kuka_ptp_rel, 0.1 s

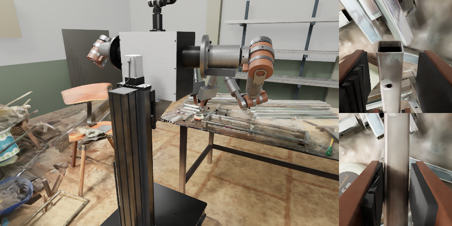R joints -52 89 65 -85 29 100 -22, 468 -47 95, 14 32 -94, 92 -40 0, 16. L joints -139 -108 130 -59 -31 97 -125, 494 10 100, -8 -19 -98, 91 -41 0, 28. Camera -874 -528 557, 81 46 -35, 49 -87 0

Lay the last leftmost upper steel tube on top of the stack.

R: PTP_REL {A1 0.16, A2 -1.17, A3 0.97, A4 0.41, A5 1.07, A6 -0.10, A7 -1.43}
R: GRIP(0.0)
L: PTP_REL {A1 -0.75, A2 1.85, A3 1.03, A4 -0.87, A5 -2.09, A6 0.06, A7 -0.07}
L: GRIP(27.1)
